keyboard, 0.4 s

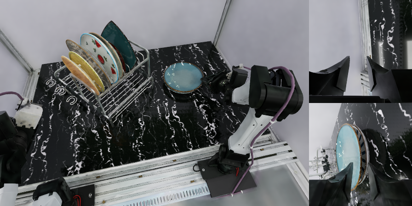R 259 651 586, -28 39 88, 56 81 -18, 28. L -463 516 216, -57 54 62, 73 67 8, 36. Camera 716, 0 82 57, 100 0 0

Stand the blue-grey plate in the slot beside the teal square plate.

R> s1 x1 L> x1
